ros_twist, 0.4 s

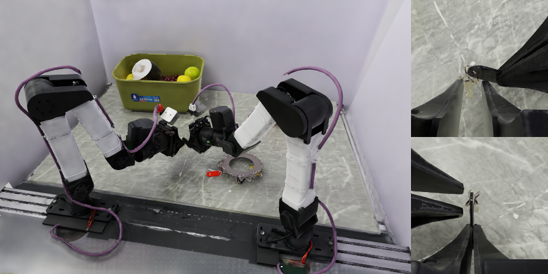R 278 42 78, 45 81 -36, 87 -49 0, 2. L 276 78 83, 87 -44 -20, -45 -89 0, 18. Camera -452 -143 705, 77 14 -62, 17 -98 0

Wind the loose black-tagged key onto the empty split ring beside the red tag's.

right_twist: {linear: {x: 0.001, y: -0.001, z: -0.001}, angular: {x: 0.00, y: 0.00, z: 0.00}}
right_gripper: {position: 0.000}
left_twist: {linear: {x: 0.001, y: 0.000, z: -0.001}, angular: {x: 0.00, y: 0.00, z: 0.00}}
left_gripper: {position: 0.017}
